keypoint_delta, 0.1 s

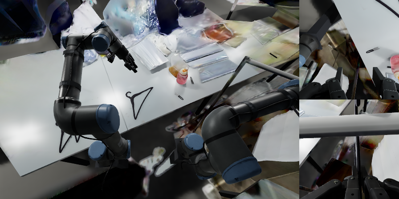R 830 590 348, 41 73 55, 79 2 -61, 7. L -104 637 632, 53 83 -18, -2 23 97, 47. Camera 1086, -1 85 52, 100 1 0

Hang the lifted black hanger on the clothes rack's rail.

R492501489510491502499491510 L500500500500501504500499496
